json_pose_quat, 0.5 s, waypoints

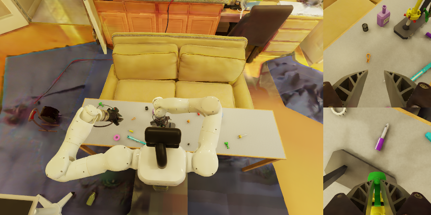R 340 32 314, -3 -1 -100, -37 93 0, 8. L 345 320 394, 34 -45 -83, -80 -60 0, 27. Camera -164 -8 1500, 49 3 -87, 6 -100 0
{"right": {"position": [0.340, 0.032, 0.314], "rotation": [0.016, 0.190, -0.982, 0.003], "gripper": 0.008}, "left": {"position": [0.345, 0.320, 0.394], "rotation": [0.130, 0.855, -0.429, 0.262], "gripper": 0.027}}

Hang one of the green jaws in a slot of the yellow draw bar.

{"right": {"position": [0.343, 0.035, 0.304], "rotation": [0.018, 0.190, -0.982, 0.002], "gripper": 0.000}, "left": {"gripper": 0.028}}
